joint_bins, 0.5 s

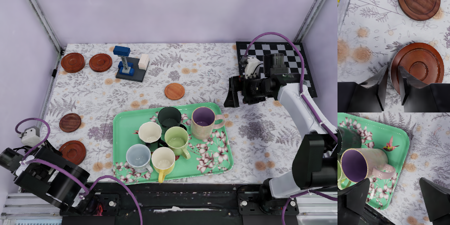R joints 2 85 67 -41 -29 -8, 329 -212 161, 43 51 -75, 40 -85 -35, 89. L joints 64 72 22 -10 41 32, 186 463 25, 76 5 -65, 25 -94 23, 17. Camera -182 7 948, 51 2 -86, 0 -100 -3

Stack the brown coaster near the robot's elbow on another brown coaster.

128 128 128 128 128 128 255 123 118 148 101 126 123 0
